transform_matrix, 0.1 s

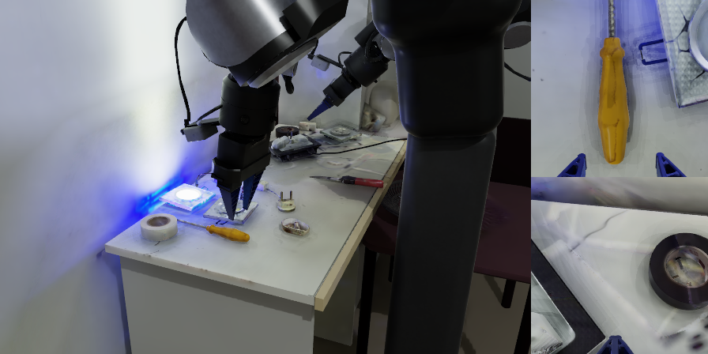R 308 -333 79, 73 11 -68, 15 -99 -1, 1. L 255 206 61, 20 -6 -98, -14 -99 3, 41. Camera -98 907 444, 37 -85 -38, -92 -40 0
right matrix: 0.669 0.146 0.729 0.308 0.091 -0.989 0.115 -0.333 0.737 -0.011 -0.675 0.079; gripper: 0.001
left matrix: 0.969 -0.144 0.200 0.255 -0.134 -0.989 -0.063 0.206 0.207 0.034 -0.978 0.061; gripper: 0.041

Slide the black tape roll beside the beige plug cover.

right matrix: 0.677 0.144 0.722 0.327 0.099 -0.990 0.105 -0.357 0.729 0.001 -0.684 0.070; gripper: 0.000
left matrix: 0.969 -0.144 0.200 0.256 -0.134 -0.989 -0.064 0.206 0.207 0.035 -0.978 0.061; gripper: 0.042
